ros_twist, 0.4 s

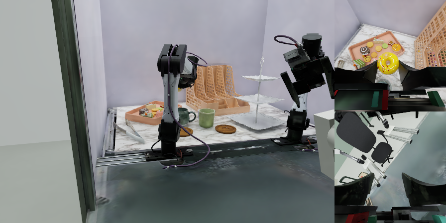R -282 -91 297, -76 56 -34, 65 61 -45, 88. L 438 167 194, 91 26 -32, 30 -95 5, 60. Camera -875 492 478, 93 -19 -30, -20 -98 0

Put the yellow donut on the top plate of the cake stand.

right_twist: {linear: {x: 0.000, y: 0.000, z: 0.000}, angular: {x: 0.00, y: 0.00, z: 0.00}}
right_gripper: {position: 0.088}
left_twist: {linear: {x: -0.119, y: -0.145, z: 0.137}, angular: {x: 0.05, y: -0.12, z: -1.18}}
left_gripper: {position: 0.045}
